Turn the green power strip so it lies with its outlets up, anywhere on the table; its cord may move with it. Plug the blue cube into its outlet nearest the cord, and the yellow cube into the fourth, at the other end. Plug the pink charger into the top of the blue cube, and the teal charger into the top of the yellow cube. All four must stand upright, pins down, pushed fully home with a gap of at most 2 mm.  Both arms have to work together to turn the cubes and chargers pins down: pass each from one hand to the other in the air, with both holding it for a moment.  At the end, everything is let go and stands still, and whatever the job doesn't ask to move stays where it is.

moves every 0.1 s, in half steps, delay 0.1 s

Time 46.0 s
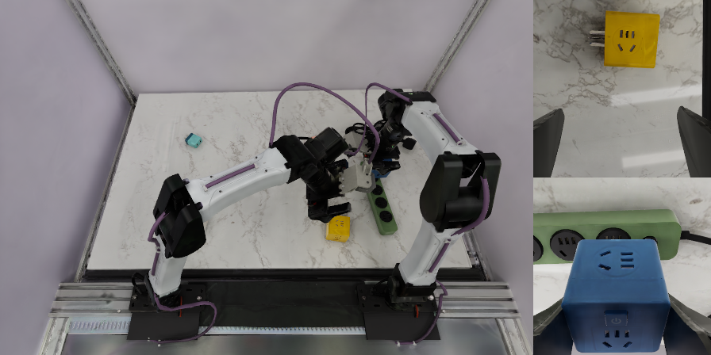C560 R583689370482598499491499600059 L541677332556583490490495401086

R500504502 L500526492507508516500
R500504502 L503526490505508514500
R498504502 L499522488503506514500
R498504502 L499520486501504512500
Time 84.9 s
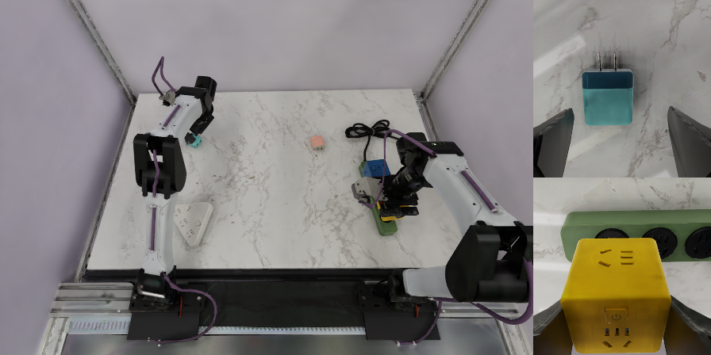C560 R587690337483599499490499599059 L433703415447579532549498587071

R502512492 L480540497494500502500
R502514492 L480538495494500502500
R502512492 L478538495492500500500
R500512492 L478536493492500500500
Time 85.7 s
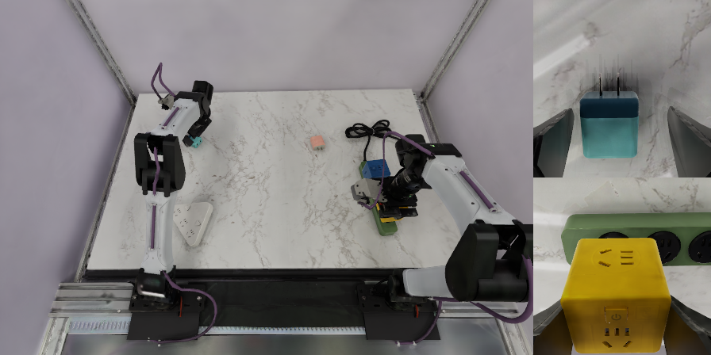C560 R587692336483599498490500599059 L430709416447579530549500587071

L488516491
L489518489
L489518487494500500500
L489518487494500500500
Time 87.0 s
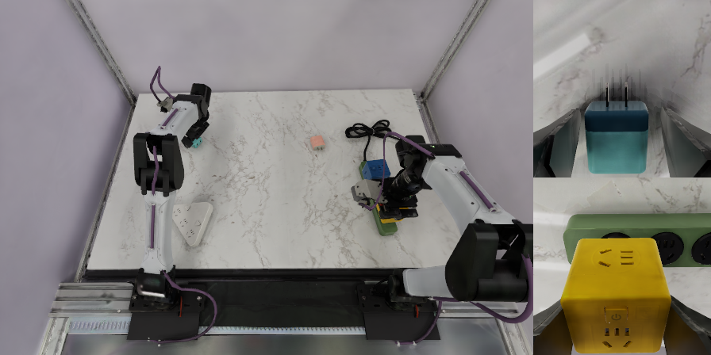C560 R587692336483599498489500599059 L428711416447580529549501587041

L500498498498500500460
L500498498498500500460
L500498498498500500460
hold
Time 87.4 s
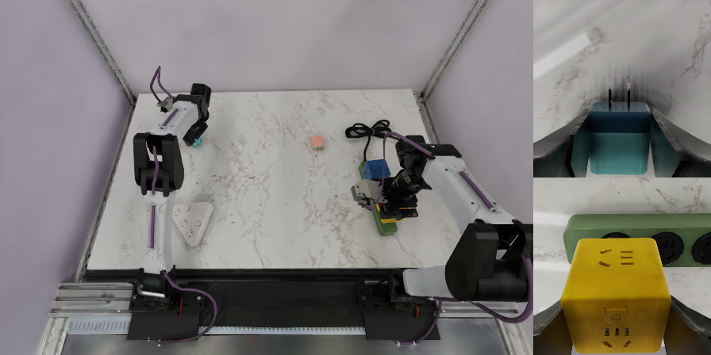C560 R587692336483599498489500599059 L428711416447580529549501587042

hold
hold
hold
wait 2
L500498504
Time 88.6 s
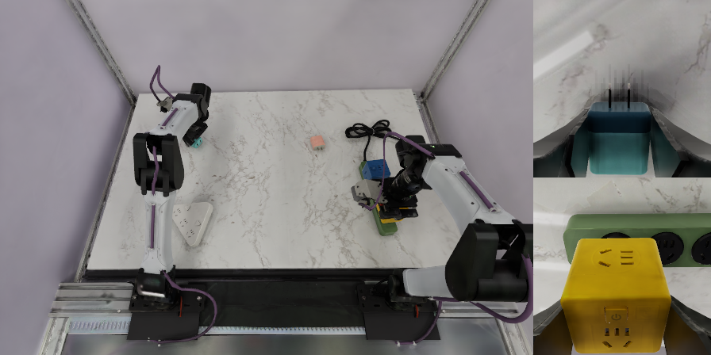C560 R587692336483599498489500599059 L428711415447580528549502587042

hold
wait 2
R502500500
hold
hold
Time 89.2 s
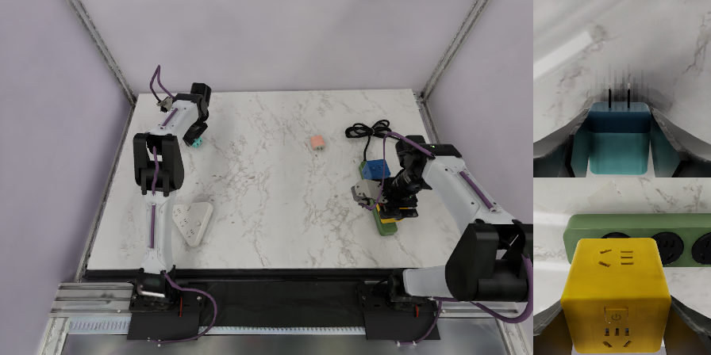C560 R587692336483599498489500599059 L428711415447580528549502587042

hold
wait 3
R500502500498500500490
R500506498496500500490
R500508498494500500490
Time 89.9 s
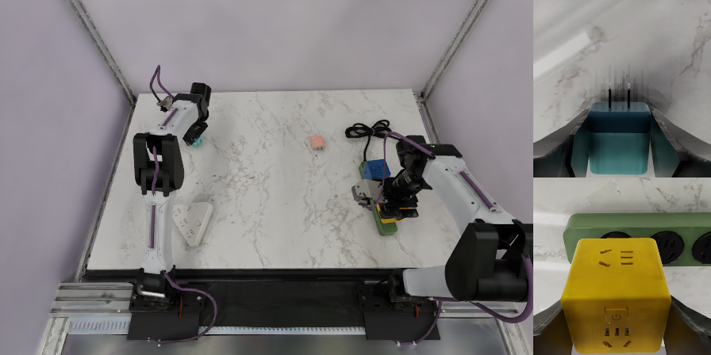C560 R587692336483598498489501599059 L428711416447580529549501587042

R500510498494500500490
R500508498494500500490
R500508498494500500490
R498508496494500500490
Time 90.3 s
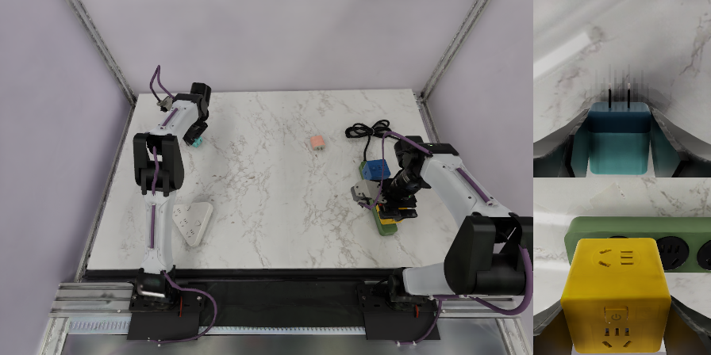C560 R587694336483598494489504599059 L428711416447580529549501587042

R498510496492500500490
R500512496500500500490
R500514494506500500490
R500518492506500500490
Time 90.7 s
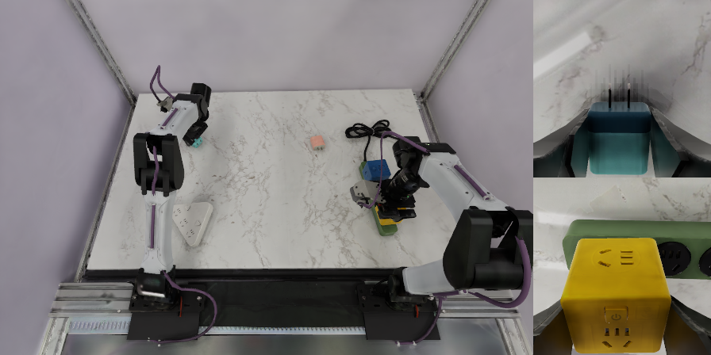C560 R587697336483598493489505599059 L428711415447580528549502587042

R501516490506500500490
R499520488
R499526486498500500490
R499528482492500500490
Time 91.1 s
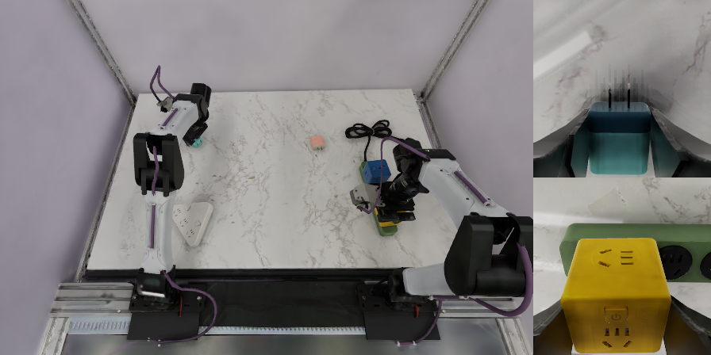C560 R587698335483598496489502599059 L428711415447580528549502587042

R499526478488500499490
R498530472486500501490
R498536468484500501490
R500500500500500500490
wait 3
L498488498
L498478494
L511450491502500496490
L521424487504498492490
R500500496498500500527 L549416481507498484490
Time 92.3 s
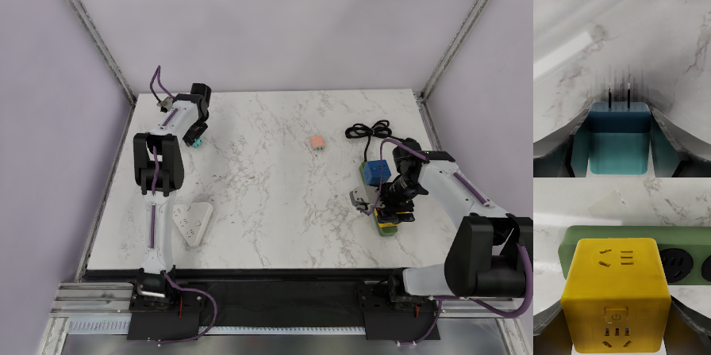C560 R587699335483598497489501599059 L428711414447581527549504587042

R500498494498500500527 L577406480511500477490
R500498492496500500526 L597406484516500469490
R503484488 L615418481514502465490
R505472486494500500500 L620438471508504462490
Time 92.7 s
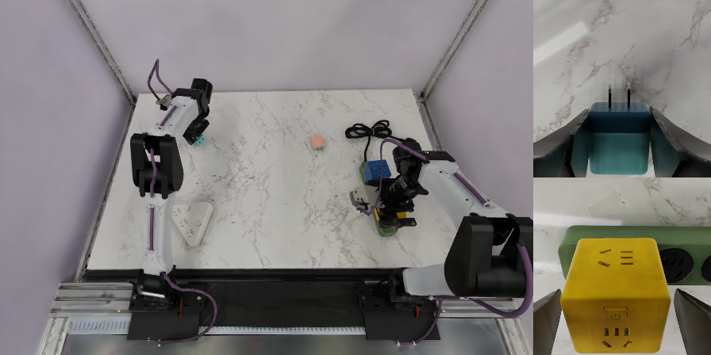C560 R587699335483598496489502599085 L434703412452583529548498588042

R505460486492500500500 L618454463502502462490
R504458494 L592468465500502470490
R502450502500504502500 L590464465500502470490
R500444502500508504500 L594460461502502468490
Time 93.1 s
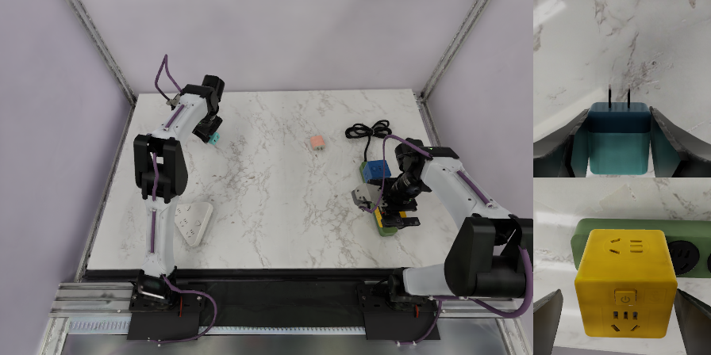C560 R588695333483598493489505599085 L448700409463587531548490587042

R498434508500512506500 L604452460502502464490
R494442508502510506500 L592452465504502470490
R483454509499518510500 L596450467504502468490
R473468510497526514500 L598454464502502468490
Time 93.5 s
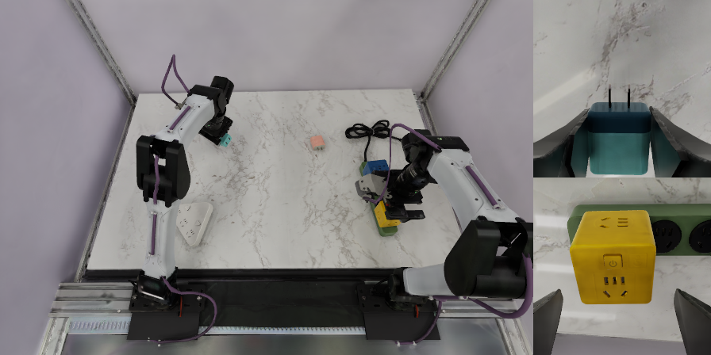C560 R588688336481598496492503600085 L459698405472591531548485586042

R465468520497534518500 L605456458500502466490
R469472520499530514500 L590458463500502470490
R463476520497530516500 L594456461500502468490
R459476518495530518500 L596454461502502466490
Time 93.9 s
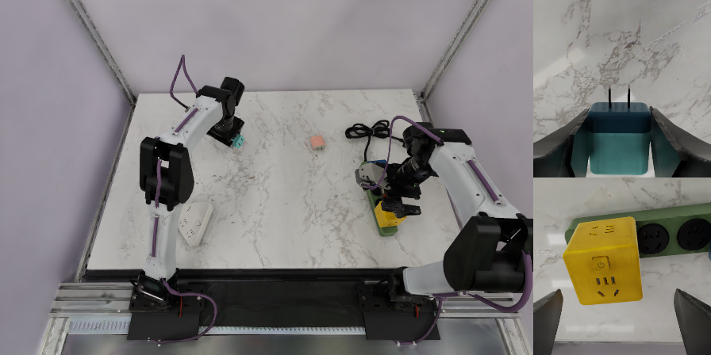C560 R585685338475597498504504600085 L471696402482593532547480586042

R453476523495534520500 L605452456502502464490
R459478520497526516500 L590452465502502468490
R457478520497528516500 L600446472506504466490
R455476523499528518500 L602446474506502464490
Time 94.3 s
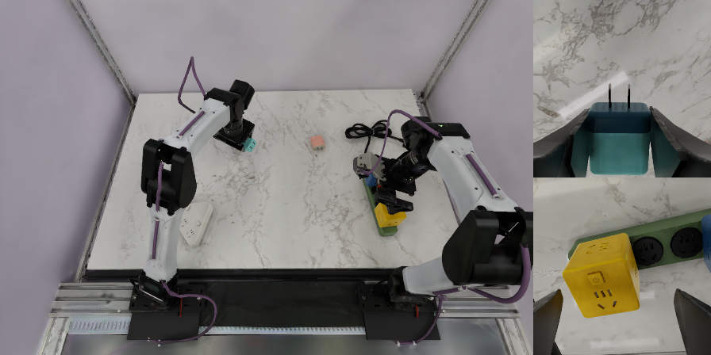C560 R581683340469595499516507598085 L481694396491595530545477586042

R450474531499532520500 L612444470506502462490
R458476530501526516500 L594446475506502466490
R456476532501528518494 L600444474506504464490
R456476534503528518494 L602446472506504464490
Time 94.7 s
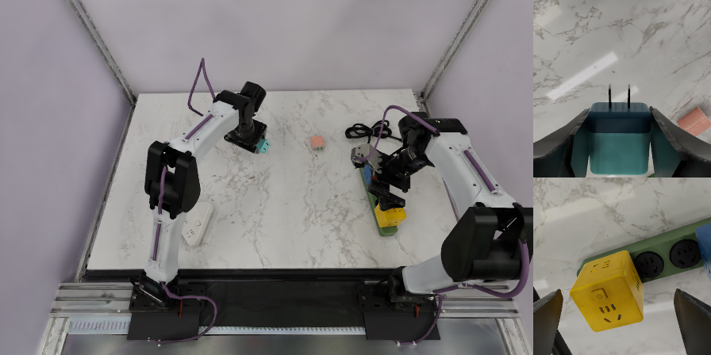C560 R577682342463593500528511595085 L493692393501595531544472585042

R450474539503532520495 L612444468506504460490
R456476536503526516500 L594446473506502464490
R454474539503528518500 L600442470504504464490
R452472541503530520500 L602440468504504464490
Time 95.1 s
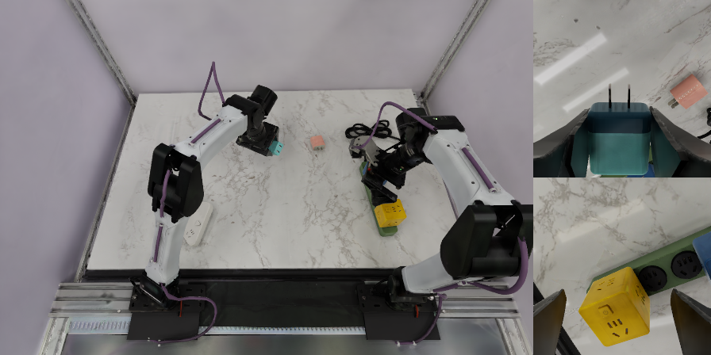C560 R572680345457590504540515590080 L505690389512594531541467585042

R447470543503534522500 L608438466504506462490
R439466551504540526494 L604440466506506464490
R431462556504546528494 L596442463506508468490
R426458562504550530493 L568448474503506474490
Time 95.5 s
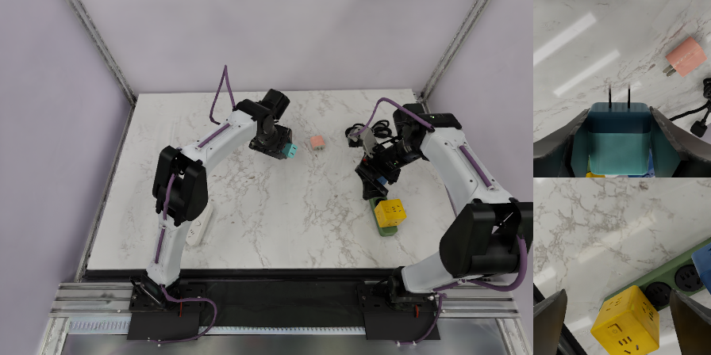C560 R568678348452587509552519583077 L515689386519593532539463584042

R424454566504552532500 L545450485503504478490
R426452566506552534495 L531452492503504480490
R428452564508554535500 L526454494503504482490
R433454556510554535495 L524454493503504484490
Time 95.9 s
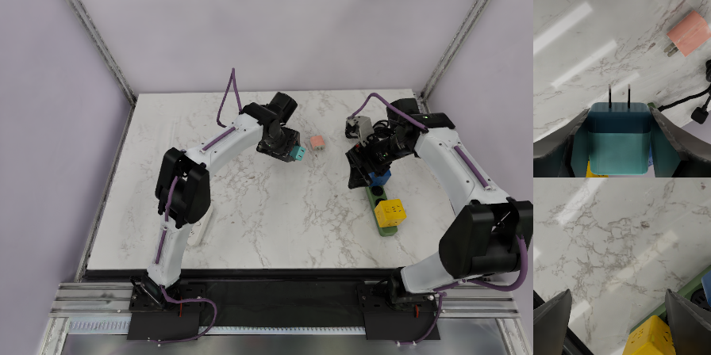C560 R559676354447582519567527569071 L520688383523592532539462584042

R437456546510554535500 L522454493503502484490
R442454539512556535495 L520456493505502486490
R446450541514556535500 L516462497505502488490
R447450545514558533495 L512476499504502492490
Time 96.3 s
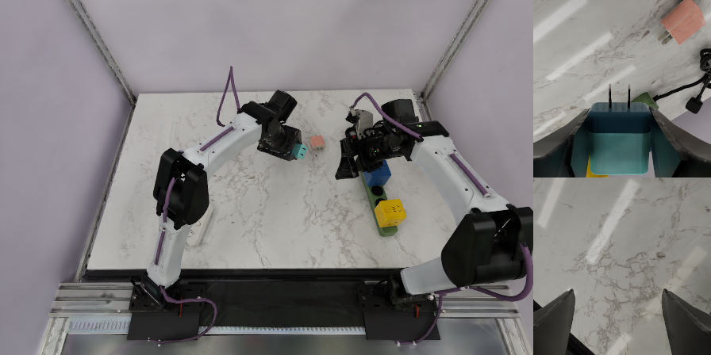C560 R551674358443575534579539547065 L521683383528590533537458583042

R451452547514558531500 L504498500
R455452549514560531495 L502512500
R457452548516560529500 L498516500
R459448550516562529495 L498516498
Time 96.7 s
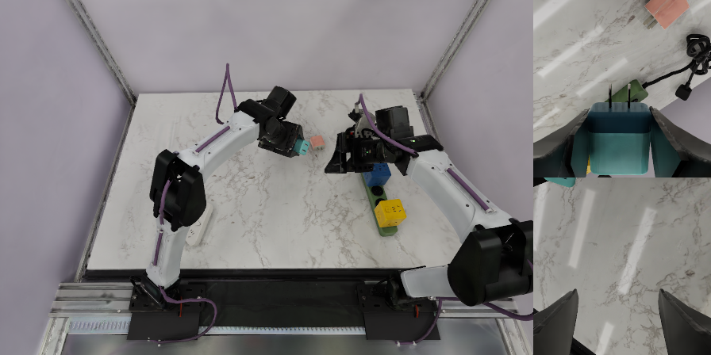C560 R546673360445570545583547529060 L522680383531589534536456582042

R459446550518562529500 L498516498
R459446552518560531495 L498514498
R461448550520558531500 L498512500
R463454550521544525495 L498510500
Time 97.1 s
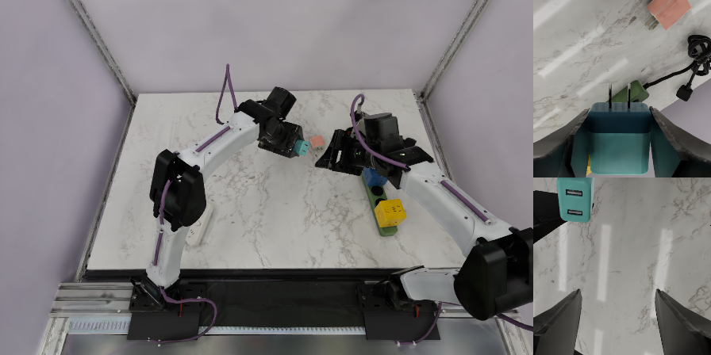C560 R540672362451565558583555509055 L522681383531589534536456582042

R469458550521534519500 L498510500
R473460549521524515500 L498508502
R477470545517518513500 L498508500
R482476537516512509500 L498508500
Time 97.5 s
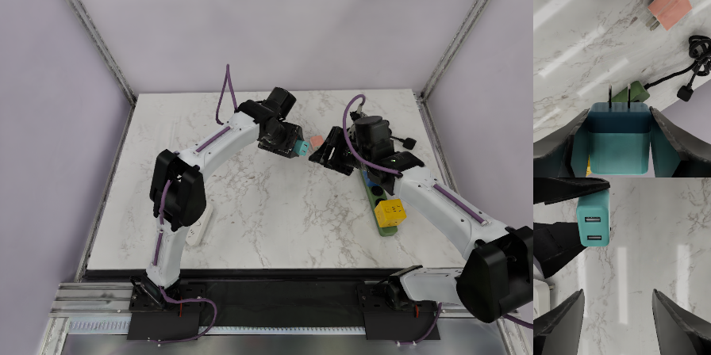C560 R536670366456561566580560499052 L522681383531589534536456582042

R484482533514508507500 L500508500
R484482529514506505500 L500506500
R480484529514504505500 L500506500
R480488529512504505500 L500506500
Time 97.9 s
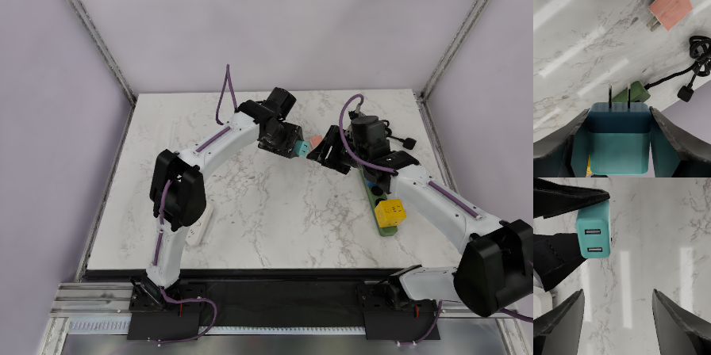C560 R535672368457561567580560497052 L522681383530589534536457582042

R482482527514504505500 L500506500
R485476525514504505500 L500506500
R487470523516504505500 L500504500
R487468523516504505500
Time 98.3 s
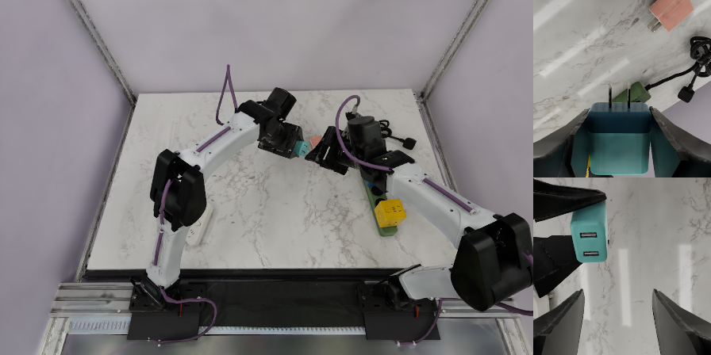C560 R534674368457562566580560497052 L522682383530589533536457583042

R489468523516504505500
R487468523516504505500
R489470521514504507500
R493476518512502505500
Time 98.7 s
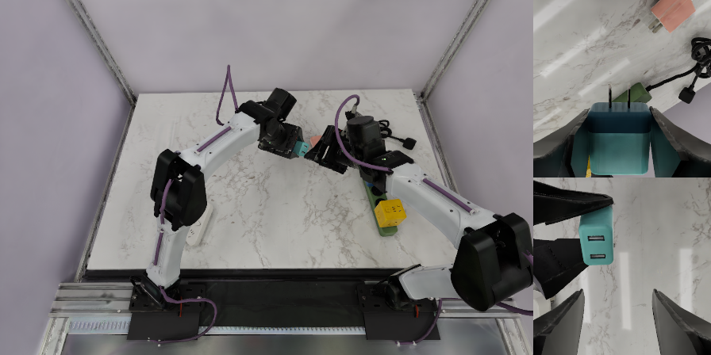C560 R533672369457559568580561498052 L522682383530589533537457583042

R495482514508502504500
R498488508
R500492504
R500496500
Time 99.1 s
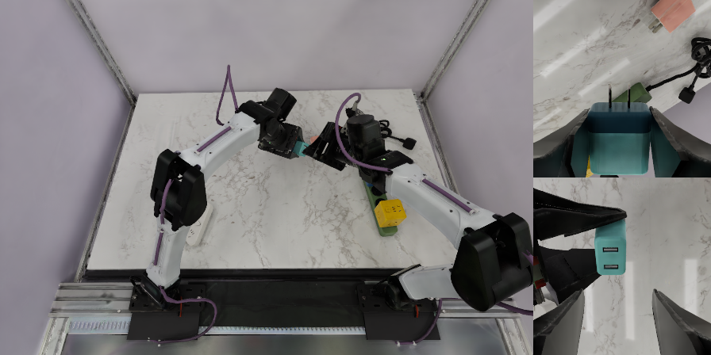C560 R533670371456556570579562499052 L522682383530589533537457583042

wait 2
R496498502
R492500504
R488504505
R482510505498498502500
R484508503
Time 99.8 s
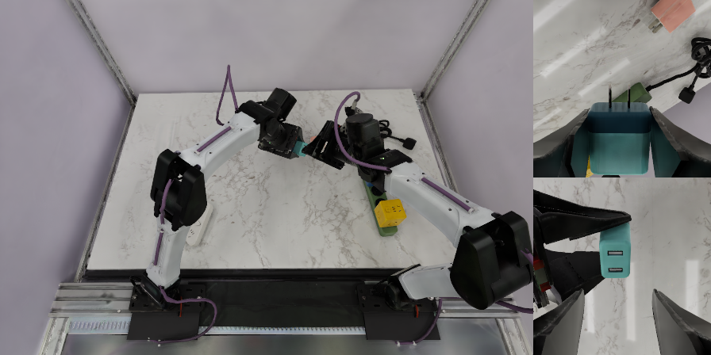C560 R532670372456556570578562499052 L522682383530589533537457583042

R488504503
R492498506
R491498510
R487504517
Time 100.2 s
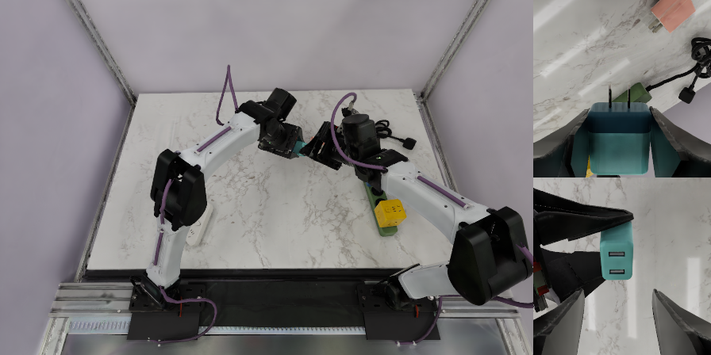C560 R530671372456556570578563499052 L522682383530589533537457583042

R483512523
R480518527
R480520527
R485514523
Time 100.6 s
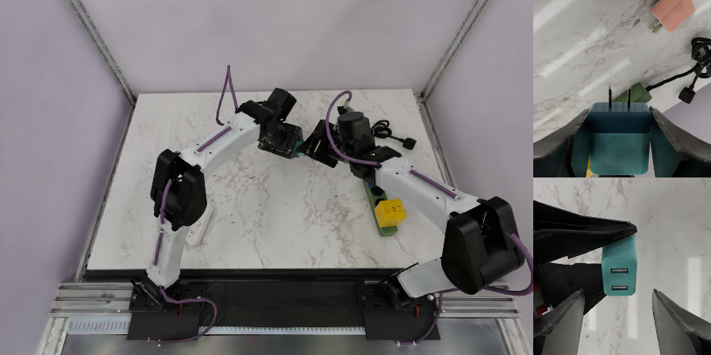C560 R528674375455557569578563499052 L522682383530589533537457583042

R487508519
R489504517
R489504517
R487508515
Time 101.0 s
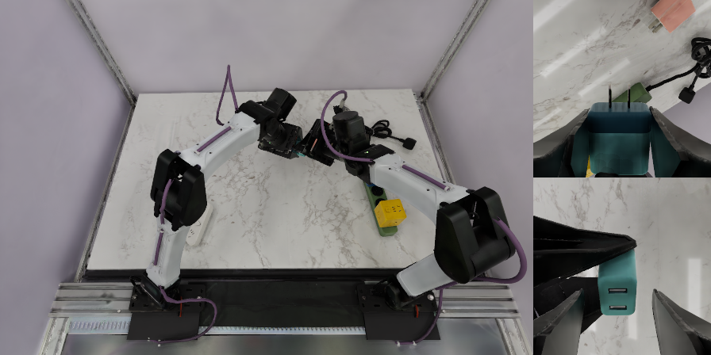C560 R526676379455556570578563499052 L522682383530589533537457583042

R489506511
R491508510
R491506510
R493504510
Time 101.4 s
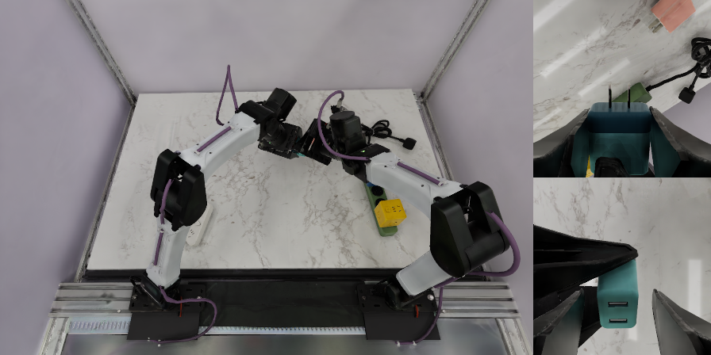C560 R525677380455556569578563499052 L522682383530589533537457583042

R494502506
R496500504
R496498502
hold
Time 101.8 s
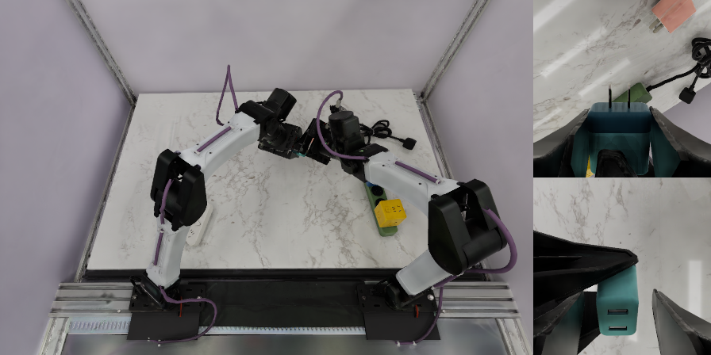C560 R525678381455556570578563499052 L522682383530590533537457583042

hold
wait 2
R500500500500500500460
R500500500500500500460
R500500500500500500460
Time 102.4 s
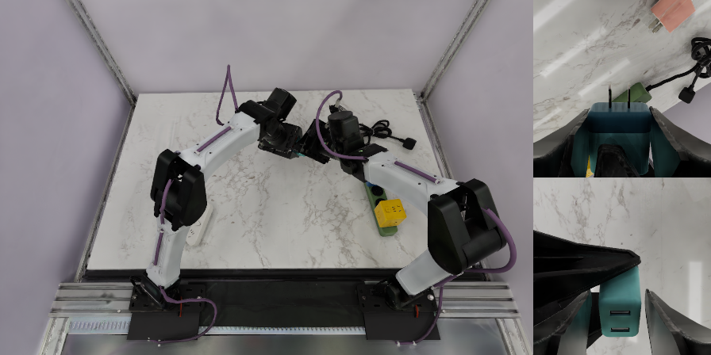C560 R525678381456556570578562499027 L522682383530589533537457583042

R500498500500498500474
R498498500500498500474
R498498500500498500474
hold
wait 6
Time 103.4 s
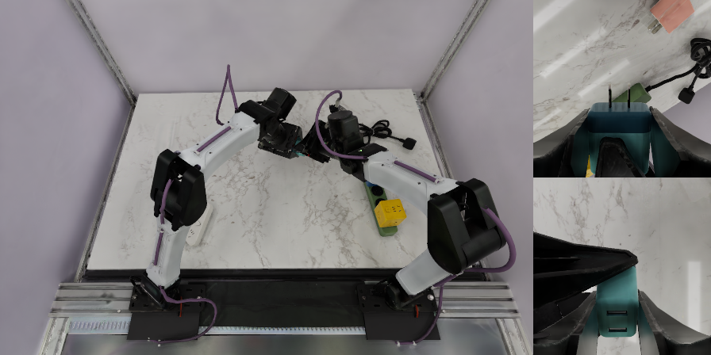C560 R525678381456556570578562499027 L522682383530589533536457583042

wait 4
L500502500500500500528
L500502498498500500528
R502502498 L492492492498500502527
R504508494498500498490 L487480485
R521518475488494491490 L477456475496500504500
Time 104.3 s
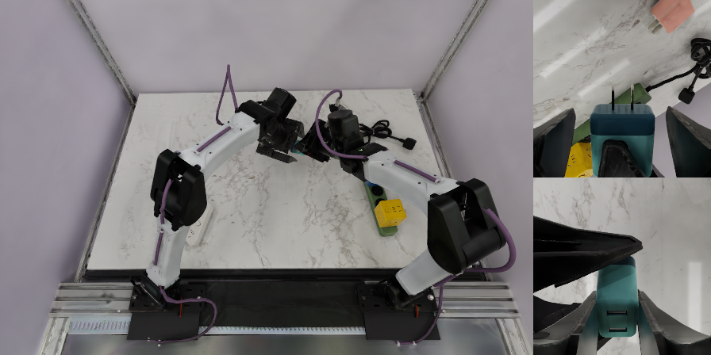C560 R524677381456556570578563499027 L522682383530590533537458583068

R536524458483490483490 L472430468
R558520439475488477490 L476420473502500498500
R578508430474488472490 L479418479506500496500
R590490427476488473490 L483428483506500494500
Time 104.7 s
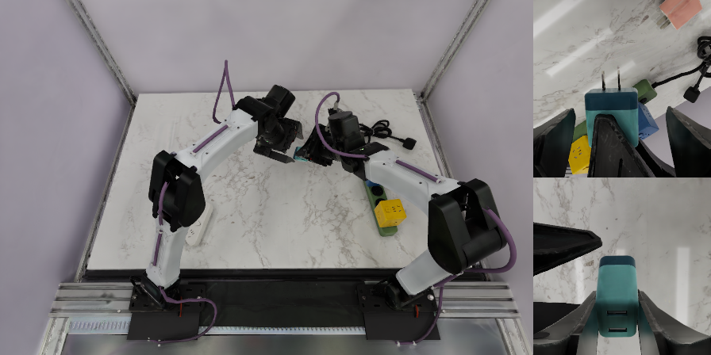C560 R527681377457564563582557499027 L520678380528591531537460584068

R570484440483490479490 L487450487
R570490436481488479490 L490468491
R572500428477486477490 L492474492
R587502421474486472490 L494474494
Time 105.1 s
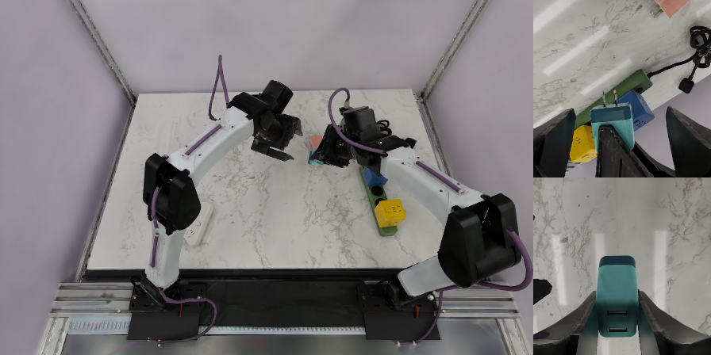C560 R537678371460572558587549499027 L519673379529590532537459583068

R574498432477490477490 L494472494
R572492428477488477490 L496472496
R572494424475486477490 L496472496
R587494417471484474490 L498476496
